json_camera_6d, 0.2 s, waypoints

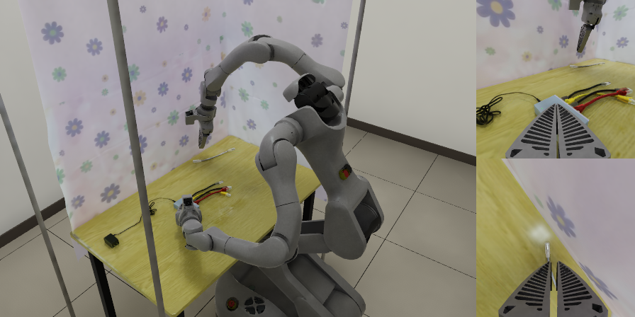R -179 -65 2122, -17 71 69, -23 -71 67, 9. L -222 193 1847, -20 -22 95, 98 -12 18, 0. Camera 1241, 0 -83 -56
{"right": {"position": [-0.179, -0.065, 2.122], "rotation": [-0.958, 0.048, -0.284, -0.234, -0.705, 0.669], "gripper": 0.009}, "left": {"position": [-0.222, 0.193, 1.847], "rotation": [-0.072, -0.968, -0.241, 0.977, -0.117, 0.179], "gripper": 0.000}}

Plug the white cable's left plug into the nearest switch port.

{"right": {"position": [-0.181, -0.025, 2.149], "rotation": [-0.931, 0.063, -0.360, -0.308, -0.663, 0.682], "gripper": 0.020}, "left": {"position": [-0.220, 0.202, 1.849], "rotation": [-0.081, -0.972, -0.222, 0.977, -0.122, 0.176], "gripper": 0.000}}
